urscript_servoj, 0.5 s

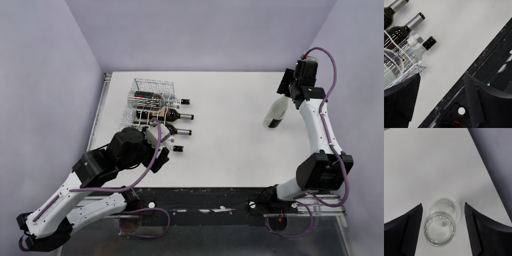R joints -5 87 86 -35 15 10, 423 -377 262, 75 -32 -58, -39 -92 1, 59. L joints -51 42 65 -58 -1 0, 137 151 276, 54 -61 -58, -75 -66 -1, 66. Camera -158 46 961, 49 -1 -87, -1 -100 0
servoj([-0.0831, 1.5264, 1.4933, -0.6056, 0.2632, 0.1765]) # right
rq_move(74) # right
servoj([-0.8865, 0.7345, 1.1385, -1.0174, -0.0228, -0.0074]) # left
rq_move(55) # left

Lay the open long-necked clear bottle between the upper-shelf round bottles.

servoj([-0.0976, 1.5714, 1.4626, -0.5090, 0.2425, 0.1623]) # right
rq_move(96) # right
